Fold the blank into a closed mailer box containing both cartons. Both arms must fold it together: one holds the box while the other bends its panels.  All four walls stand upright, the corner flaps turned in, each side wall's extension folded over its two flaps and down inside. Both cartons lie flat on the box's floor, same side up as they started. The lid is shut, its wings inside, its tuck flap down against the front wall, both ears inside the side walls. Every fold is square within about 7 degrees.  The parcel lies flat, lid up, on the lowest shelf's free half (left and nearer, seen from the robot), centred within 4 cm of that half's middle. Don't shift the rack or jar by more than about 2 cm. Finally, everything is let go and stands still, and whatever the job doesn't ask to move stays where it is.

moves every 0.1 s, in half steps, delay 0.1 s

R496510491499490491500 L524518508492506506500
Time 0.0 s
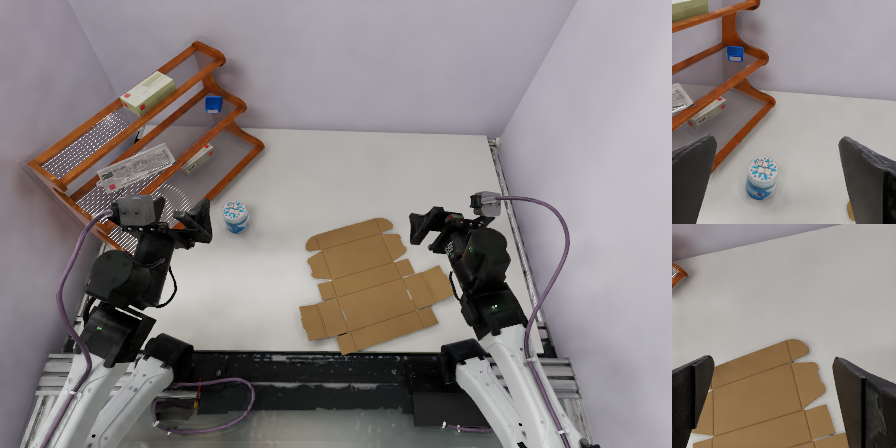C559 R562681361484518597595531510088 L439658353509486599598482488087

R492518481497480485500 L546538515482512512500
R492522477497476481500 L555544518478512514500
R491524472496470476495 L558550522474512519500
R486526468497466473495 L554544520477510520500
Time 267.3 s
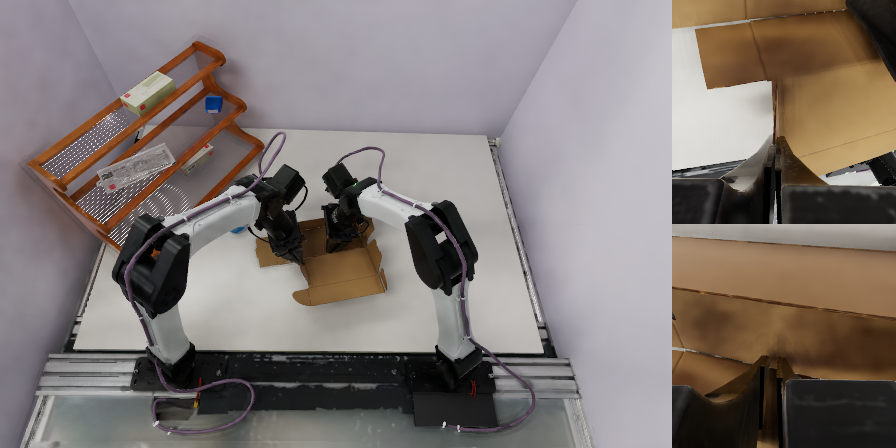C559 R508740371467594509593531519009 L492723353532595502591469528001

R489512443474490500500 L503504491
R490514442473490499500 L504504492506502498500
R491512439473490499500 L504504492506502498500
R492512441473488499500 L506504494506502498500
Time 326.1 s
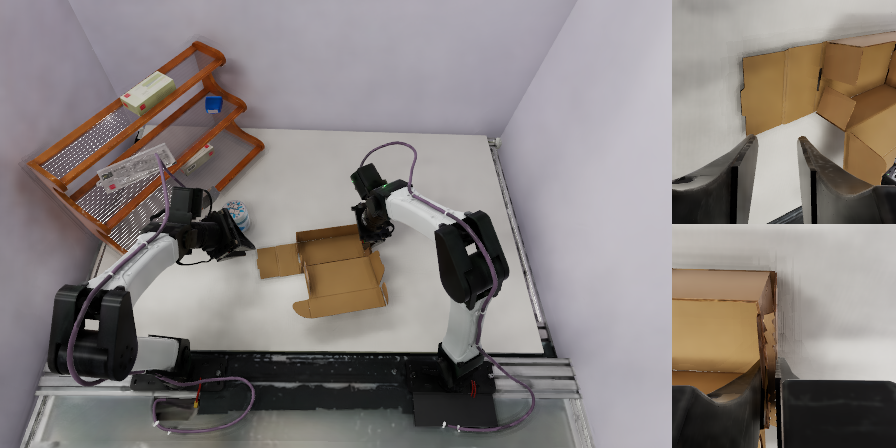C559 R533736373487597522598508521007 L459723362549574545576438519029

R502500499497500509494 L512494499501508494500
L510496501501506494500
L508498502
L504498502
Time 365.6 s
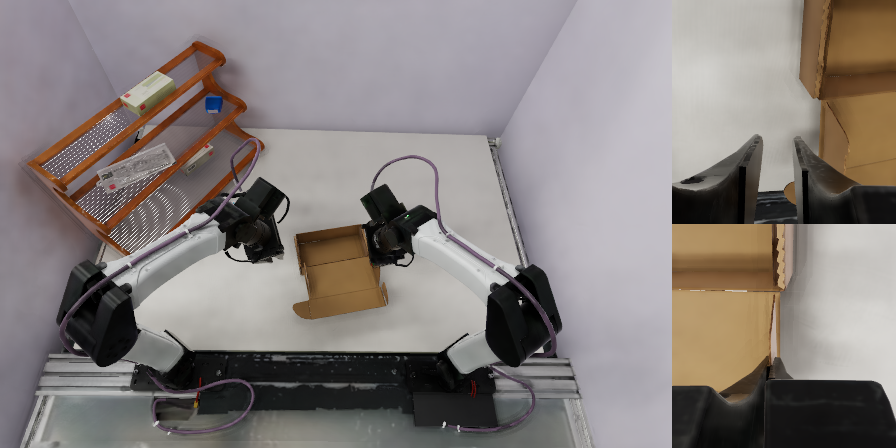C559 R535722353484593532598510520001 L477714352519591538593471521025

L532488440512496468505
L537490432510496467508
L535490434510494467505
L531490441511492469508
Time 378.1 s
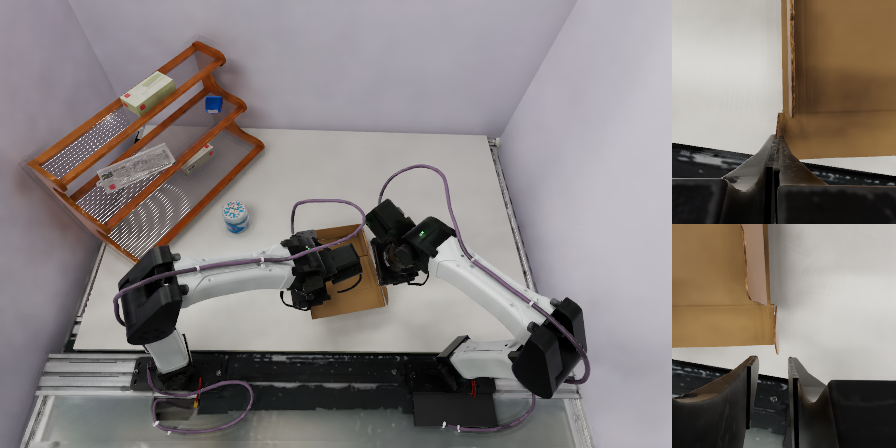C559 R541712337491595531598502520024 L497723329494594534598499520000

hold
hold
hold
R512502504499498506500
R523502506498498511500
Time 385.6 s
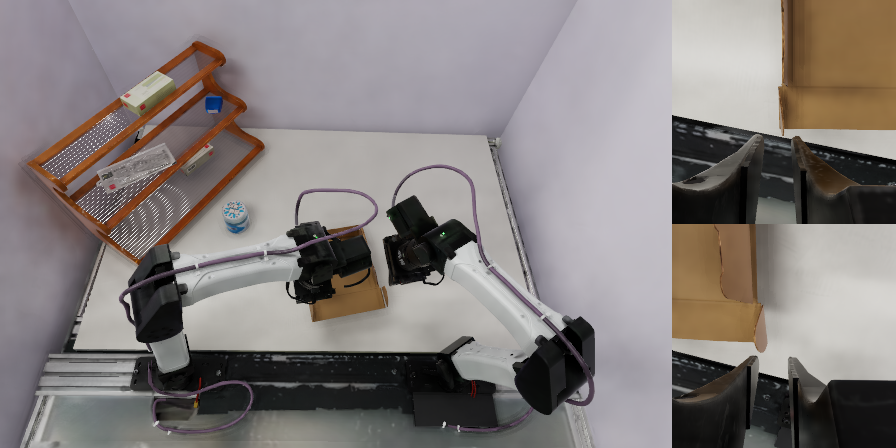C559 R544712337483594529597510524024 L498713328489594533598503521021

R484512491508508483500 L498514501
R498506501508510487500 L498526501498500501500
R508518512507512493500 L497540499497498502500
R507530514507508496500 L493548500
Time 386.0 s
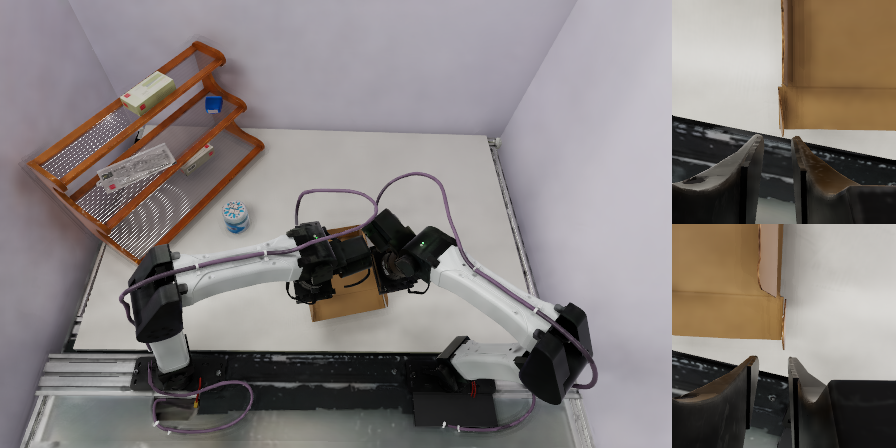C559 R540714334489594531597503526024 L498713328489594533598504521021

R506532513505506497500 L496544501
R505544511502504496500 L498542501
R505544511 L500540500497498502500
R505544511 L497542499495498503500
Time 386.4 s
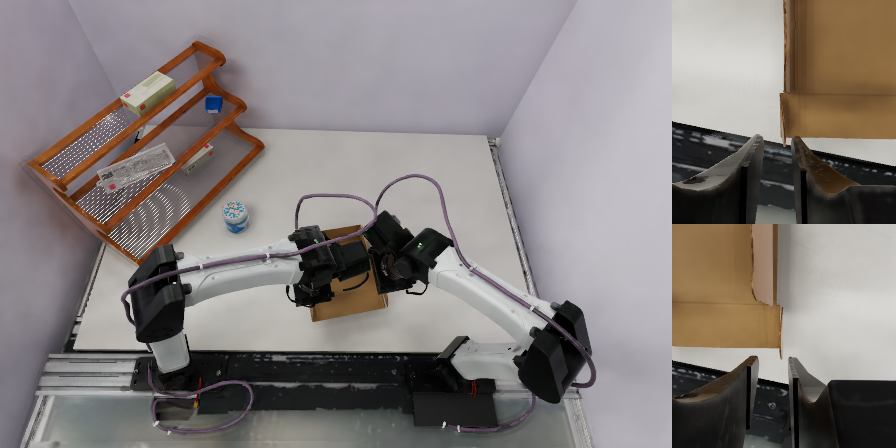C559 R540717335490594532597503524024 L497717328489594533598504521021

R505540511 L494540499495498503500
R507530510 L496536498495498503500
R507524510504504499487 L494532499495500503490
R509520506503504498487 L494528499495500503490
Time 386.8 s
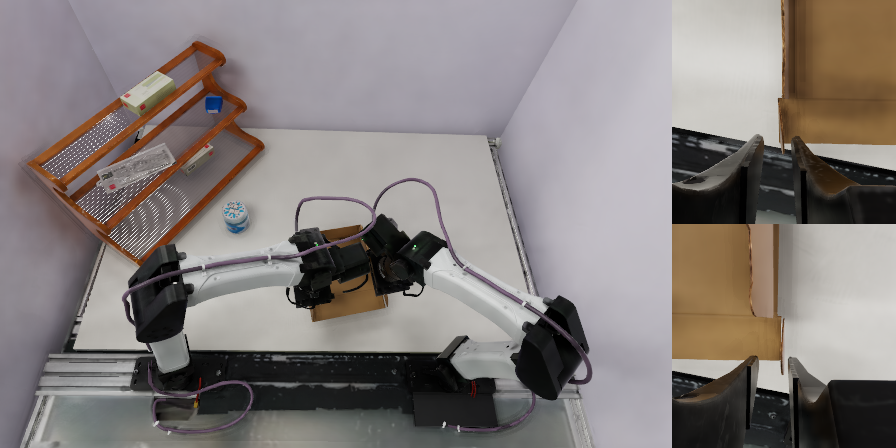C559 R539720335490594531597502524023 L497719328490594533598503521021

R511518505503504498480 L493528497495500503481
R511516505502502496488 L493526497494500502488
R512516504502502496495 L491524497497500495494
R511512502 L491520497498502487500
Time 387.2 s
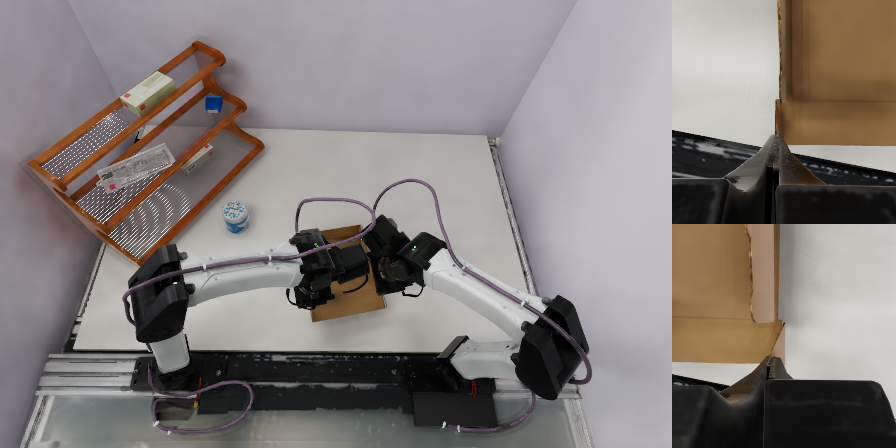C559 R539721336489594532597503524001 L498721328490594533598503521000

R509508503 L491510497500502478500
R508504502 L491498497502504474500
R508500502 L493494497502506474500
R507500500 L495500496502508474500
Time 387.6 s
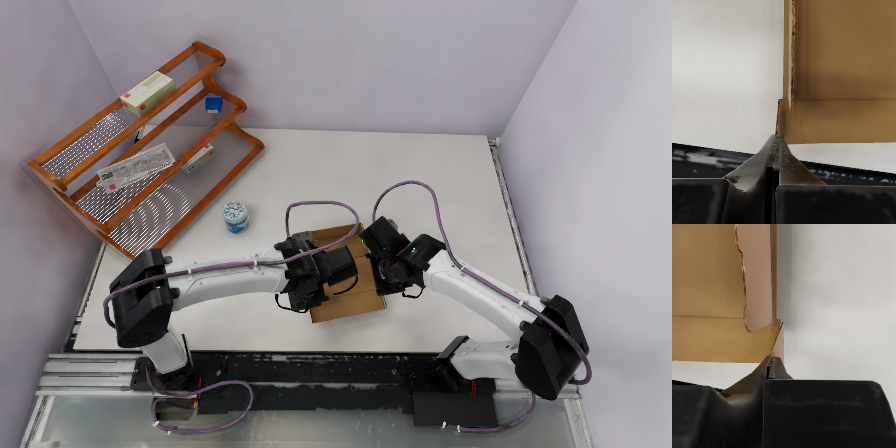C559 R539722336490594533597502523001 L496722328499594535597492522000

R506500498 L499502496501508483500
R504500499 L499504496498508489500
L509500499496506493500
R499498496 L509502499497506495500
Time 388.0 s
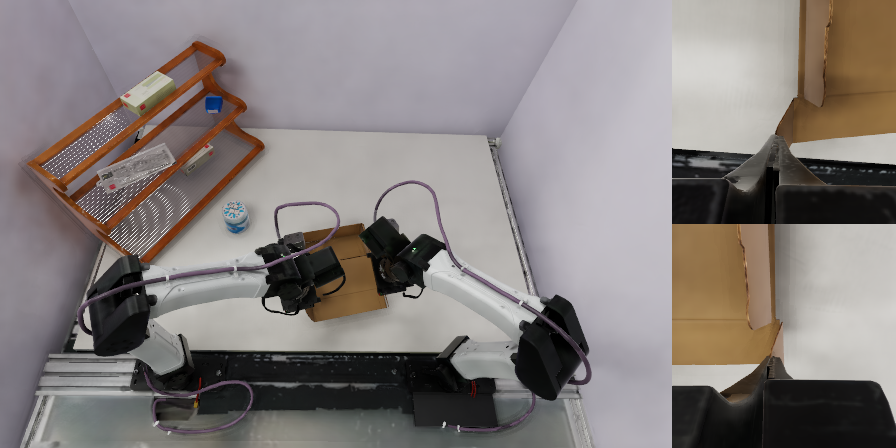C559 R541723337492594534597500522001 L494722327506593537597485521000

R497498495498498501514 L509502499497504502514
R497498495498498501508 L508502497494502509508
R497498495498498501512 L509502499493502514513
R497498495 L511500498493500519500
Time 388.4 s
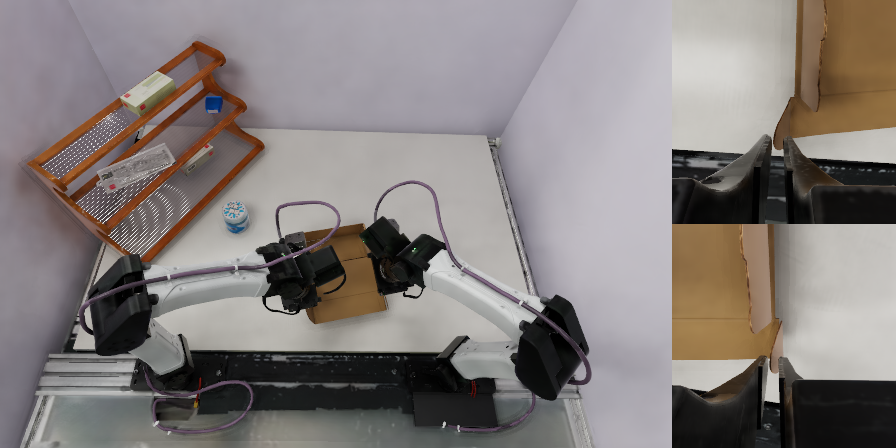C559 R541723337492594534597500522010 L495723328506593536597486520010

R495498496499498503511 L508498497494500521511
R496498498499500503507 L502498496493498522507
R494498499499500503505 L498498497495498518505
R494500499 L495500496499498513500
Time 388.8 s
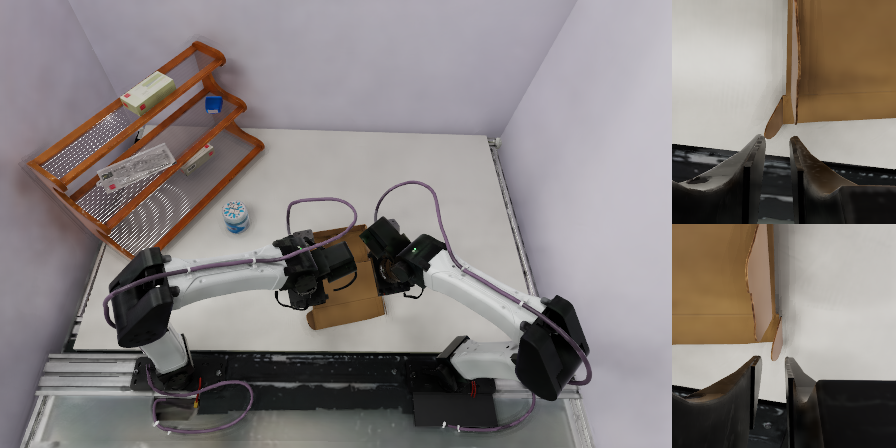C559 R541722336492594534597500522020 L497723328499595533598494520019

R494500499 L492500496501498509500
L495498496502498506500
hold
hold
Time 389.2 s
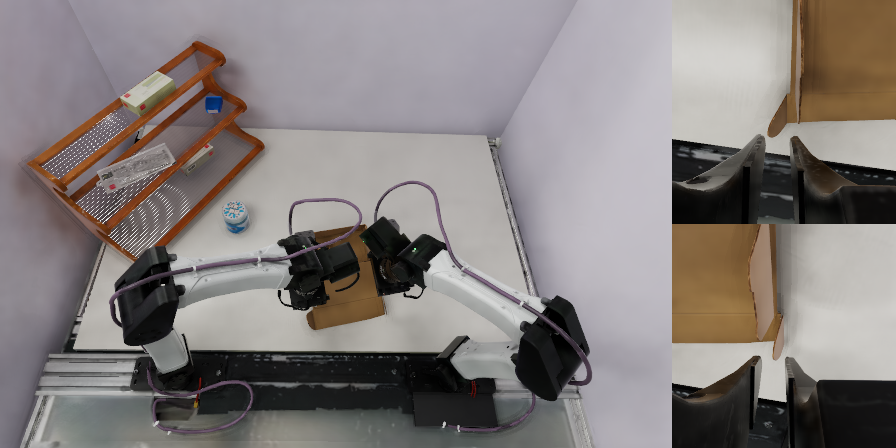C559 R541722336492594533597501523020 L496723328496595532598497521019

hold
hold
hold
hold
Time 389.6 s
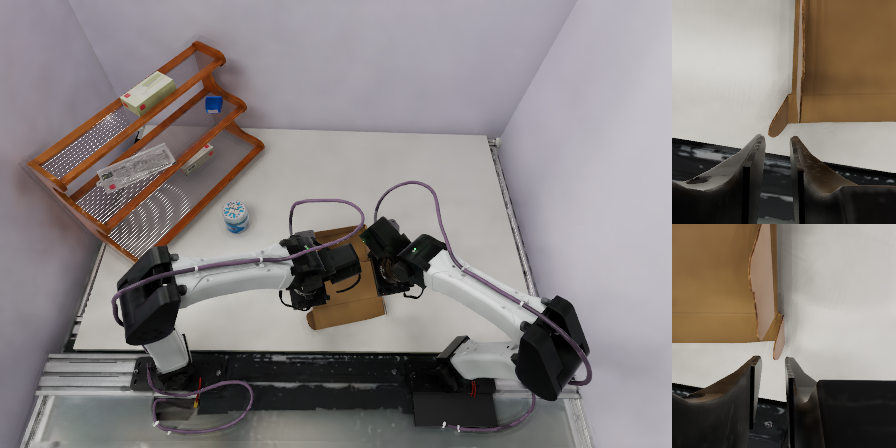C559 R541722336492594533597501523020 L496722328494594532598499522019

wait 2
R500480507496500501500 L496490493502502496500
R500458514489498502500 L488478489506502494500
R501440519486498504500 L485484481517504486500
R504432521485496503500 L482490476526506478500
R509456506486492500500 L483498482523504480500
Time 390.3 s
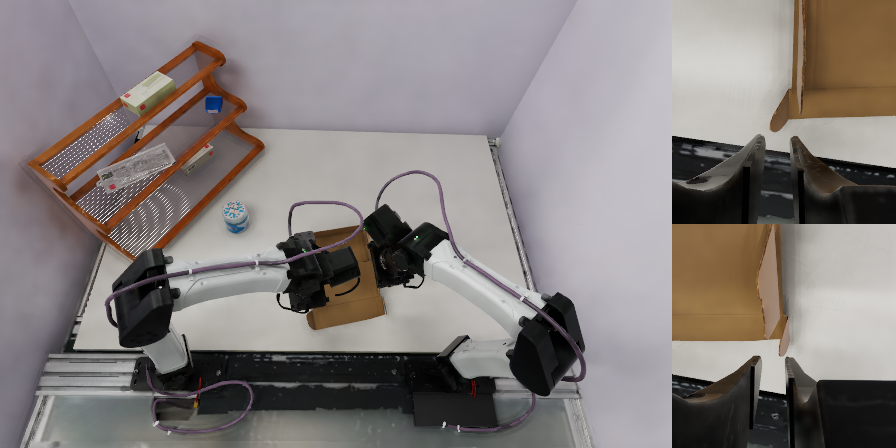C559 R540716339489595531598504520020 L495721326497593536598496519019

R511464498483490497505 L497500492525502476500
R512470497483490497505 L508502502524500475500
R511464502484492498500 L502508499525500476500
R508470502489494498500 L504502499520502480500
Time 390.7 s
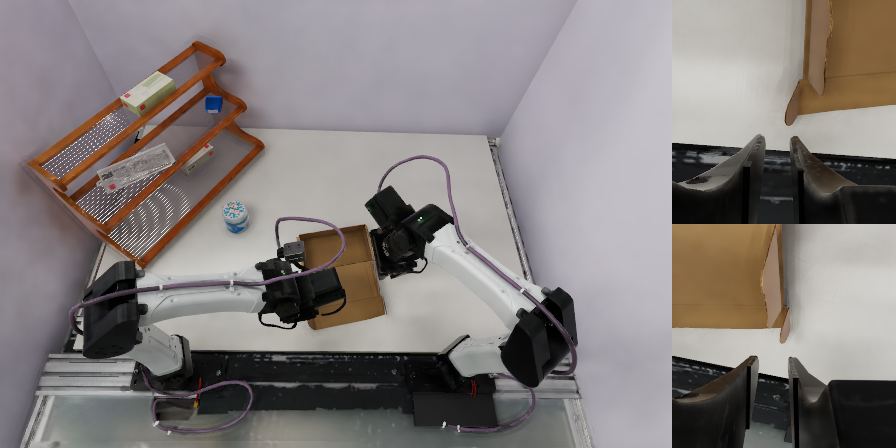C559 R540710341488596525598506521024 L492722322505589545598487516019

R508482497492494498500 L507498500524502475500
R507494493493494497500 L507502500526502473500
R507496496496494498500 L501504494527502475500
R506496498499494498500 L504500495527502472505
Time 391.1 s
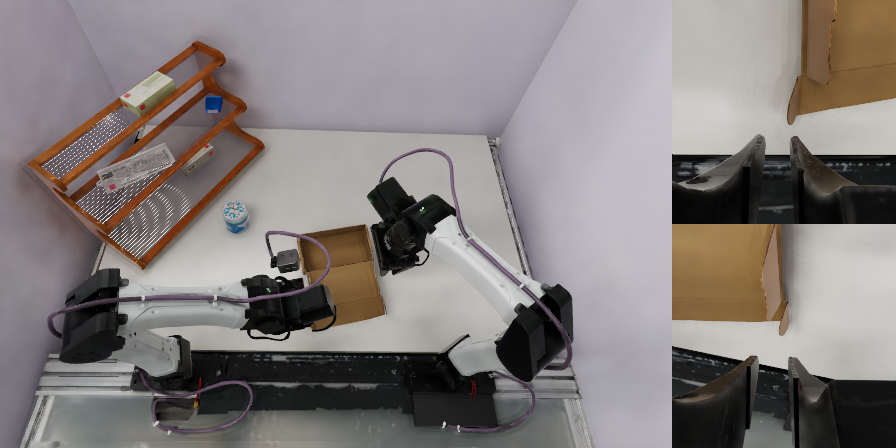C559 R540708341489597522597507521024 L492723320513584553597478511019

R504496499 L507498500527500472505
R503496501 L504502499529500471500
R501496502 L506498501522500476500
L507496507516498480500
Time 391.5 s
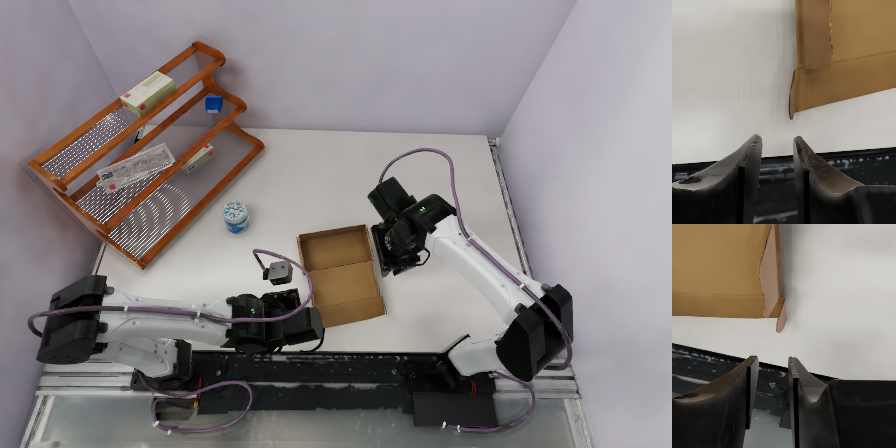C559 R541708341489597521597506523024 L491724318522575562595468504024

L508492512509496484500
L507494510507496488500
L503498508504498492500
L500500507504498495500
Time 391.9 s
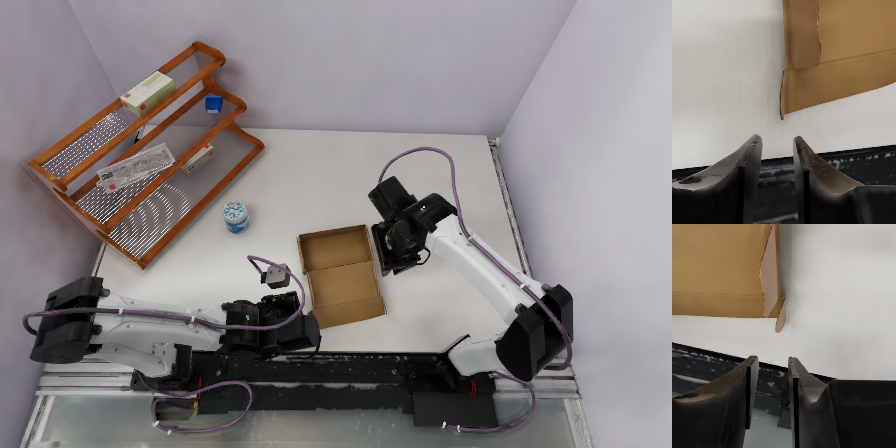C559 R541707341489597521597506524024 L492723318526571565593463503024

L499500506
hold
hold
hold
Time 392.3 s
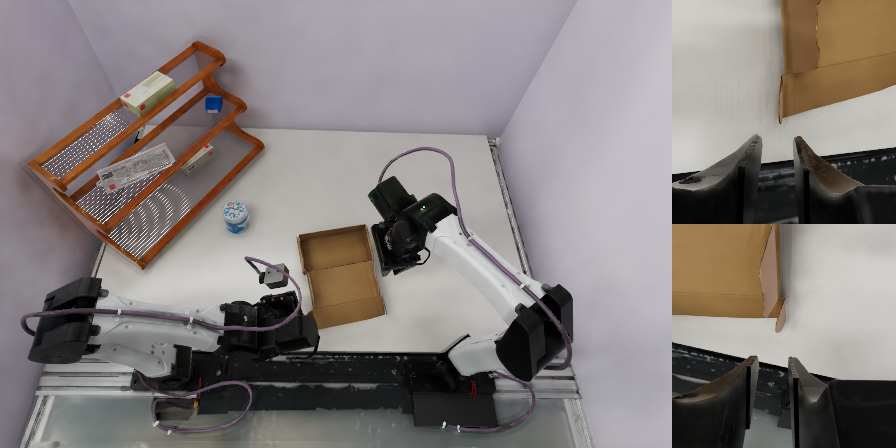C559 R541707341489597521597506524024 L492723318527570566592461503024

hold
hold
L503516508
L510528515
L514540522
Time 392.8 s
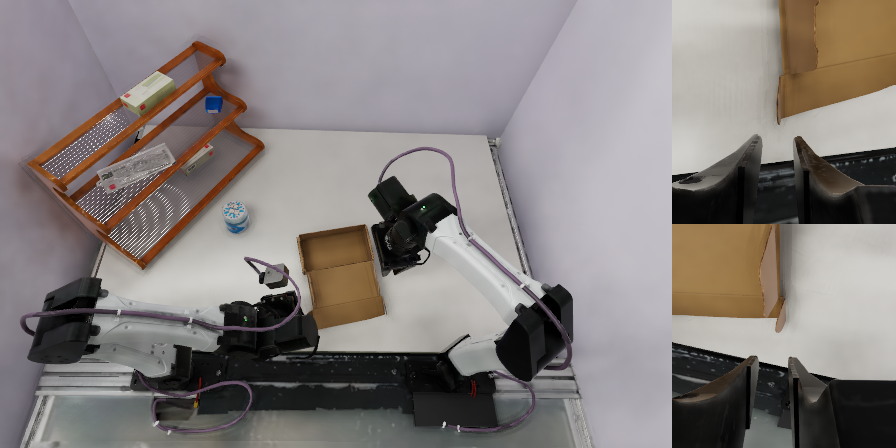C559 R541707341489597521597506524024 L493724319528569566592460503024

L519546526
L523546523
L529544522
L525530512497506499500
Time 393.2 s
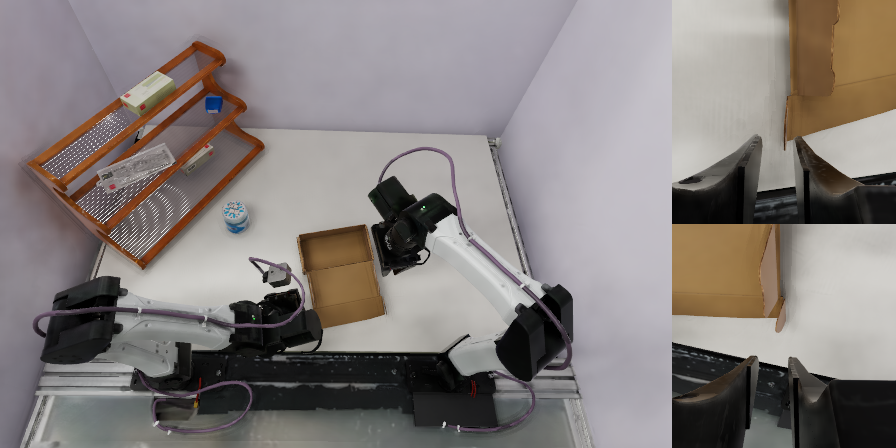C559 R541707341489597521597506524024 L494730323525569568592461505024

L519520504496508498500
L515508497496508498488
L510508493494506499488
L508508494494506502491
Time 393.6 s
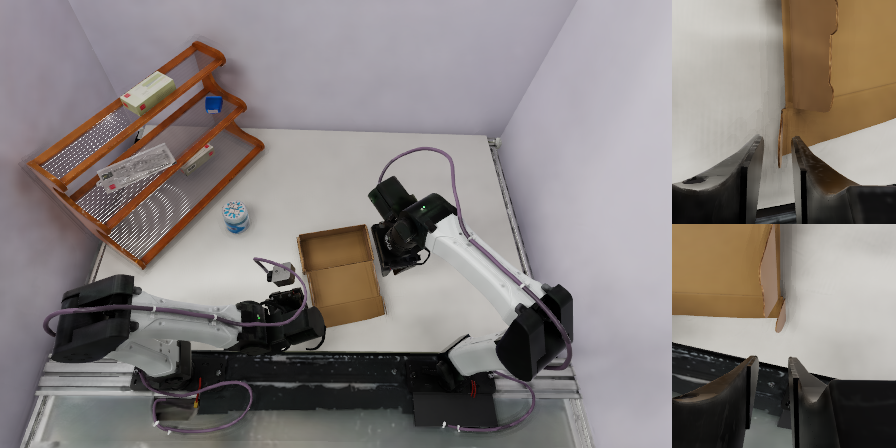C559 R541707341489597521597506524024 L496732325526568569592460504017

L506508494494506502500
L504508495495504503500
L502506496
L502504496497502502488
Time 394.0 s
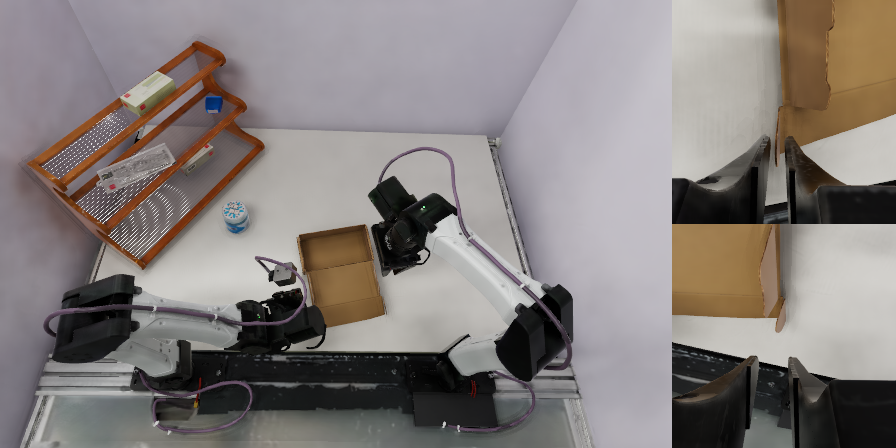C559 R541707341489597521597506524024 L496733324527569567592460503012

L502500499498502501488
L503496501500500500494
L501496502
hold
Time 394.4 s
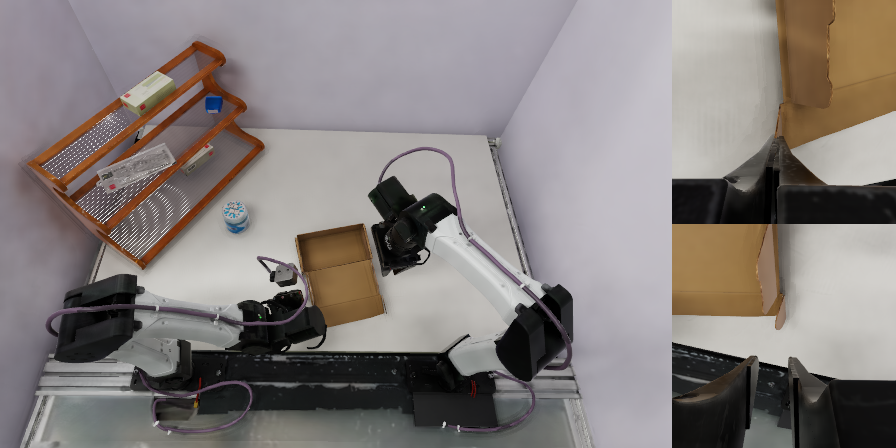C559 R541707341489597521597506524024 L496734324527570566592461503000

L501496502
L499492503496500498500
L501488504491500497500
L501484504488500496500
L501478504487500494500
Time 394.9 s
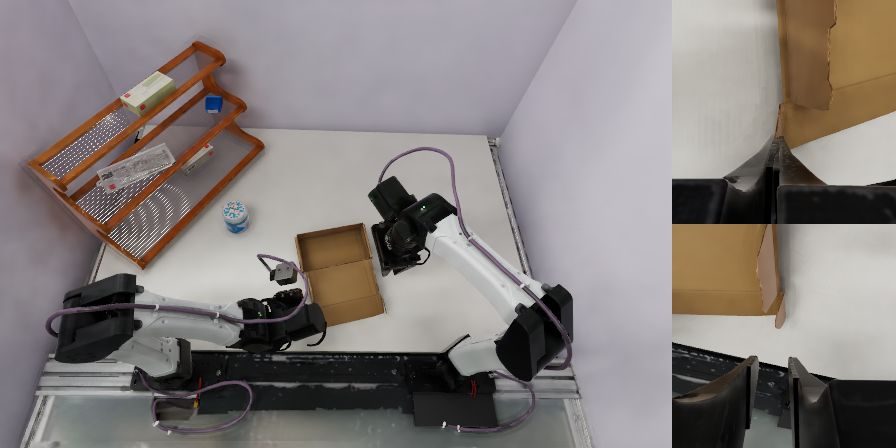C559 R541707341489597521597506524024 L496734324527572564592461505000

L503474501483500499500
L504472502478498507500
L504472502474496512500
L500478500473496518500
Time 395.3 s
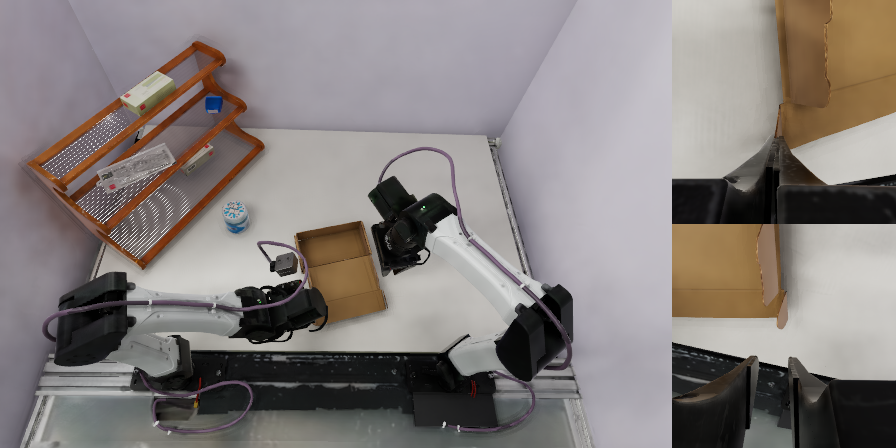C559 R541707341489597521597506524024 L497729326526576559592461509000

L489492495471496522500
L483496492469498523500
L484494494468496524500
L484492494468498524500
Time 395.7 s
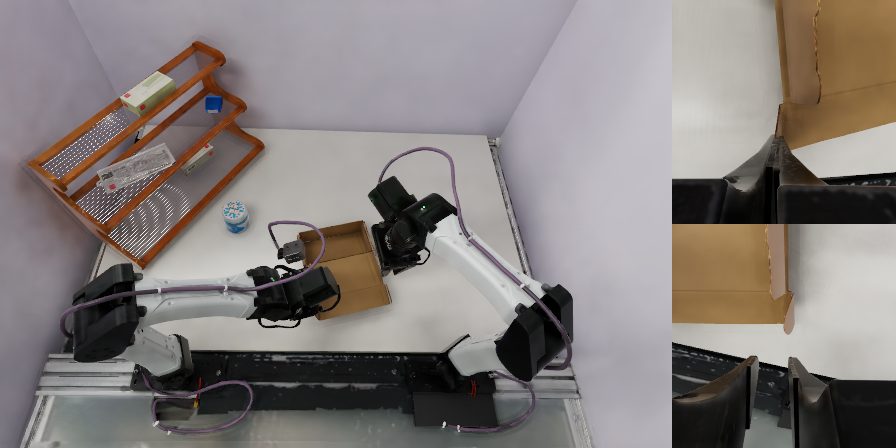C559 R541707341489597521597506524024 L499726328519585550594470516000

L487490494471498524500
L483492492471500524500
L483492492471500524500
L483492492469500525500
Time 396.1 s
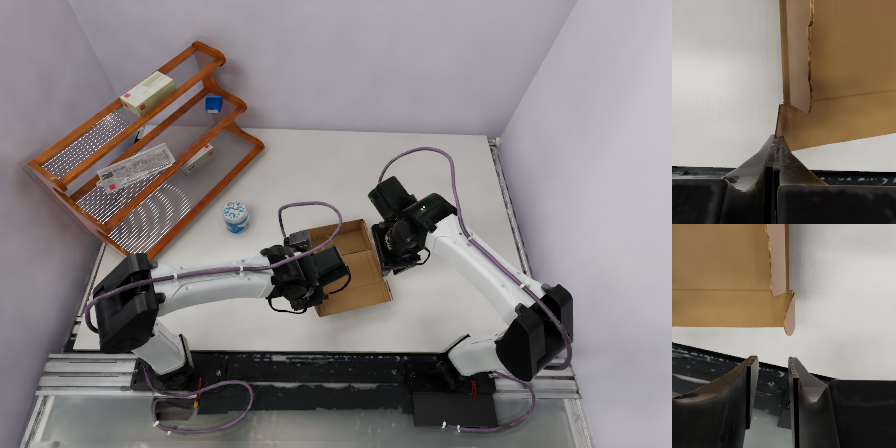C559 R541707341489597521597506524024 L499723330510592539596481522000

L484490491467502527500
L483488489466502528500
L482488488464504529500
L481486486464504529500
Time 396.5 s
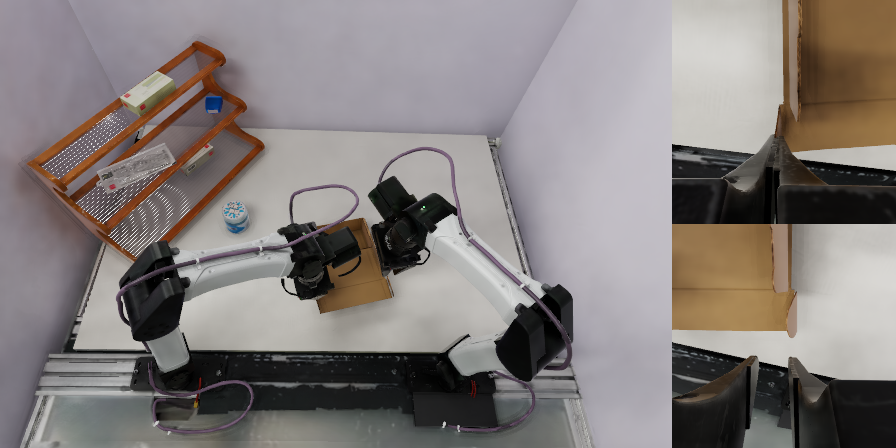C559 R541707341489597521597506524024 L500721332500596526597493524000

L478492481472504523500
L476496478481502518500
L473498474486502512500
L480498480491502508500
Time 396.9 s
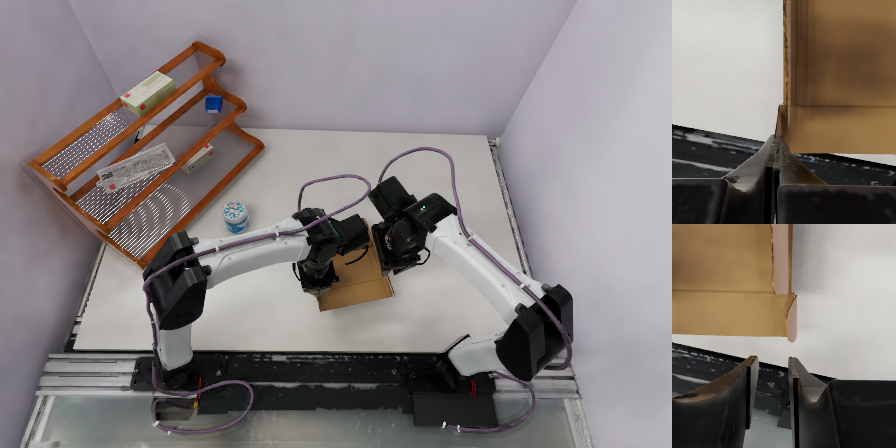C559 R541707341489597521597506524024 L500720333493598516597503524000

L486498486493502507500
L489498488494500506500
L492498491
L496500493
